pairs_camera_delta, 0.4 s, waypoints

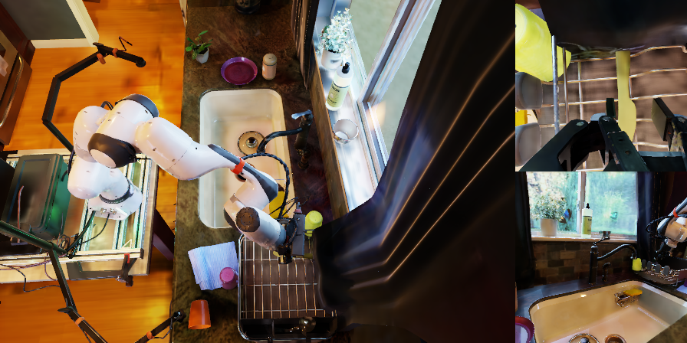R 121 272 1151, 44 43 79, -7 89 -44, 40. Camera 1284, 2 -46 -89

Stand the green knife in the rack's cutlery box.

position x=+34 y=+27 z=+49 rotation rx=-1.3 ry=+7.4 rz=-5.4 grip=-10
